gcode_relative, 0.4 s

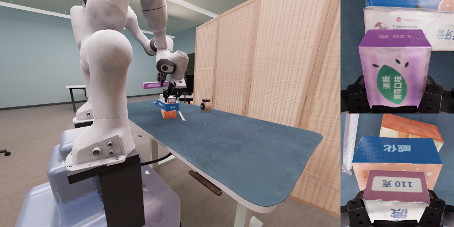R 443 56 121, 7 50 -86, -99 14 0, 57. L 426 178 222, -23 3 -97, -15 -99 1, 53. Camera -71 -750 291, 52 81 -27, 84 -54 0

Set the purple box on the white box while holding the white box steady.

T1 G91 G1 X0.0 Y0.0 Z0.0 A0.0 B0.0 C0.0 S17.3
T2 G91 G1 X27.3 Y-21.5 Z-21.0 A0.1 B0.2 C5.1 S13.1
